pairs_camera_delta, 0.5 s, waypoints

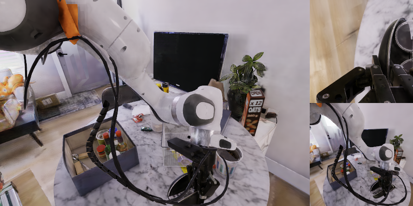R 133 297 461, -13 99 -7, -33 3 94, 14. Camera 601, -7 -88 -48

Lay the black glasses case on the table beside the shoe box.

position x=+11 y=+53 z=+24 rotation rx=+0.4 ry=-1.2 rz=-0.1 grip=-14
